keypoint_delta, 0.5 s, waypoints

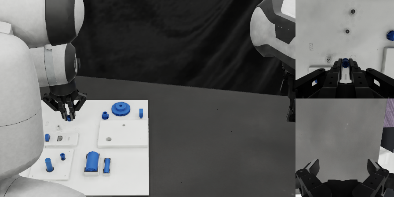R 314 593 647, 2 100 2, -11 2 -99, 85. L -243 839 868, 1 100 1, 100 -1 1, 12. Camera 908, 0 67 75, 100 0 0

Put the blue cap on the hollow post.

L472500494485500496509500497
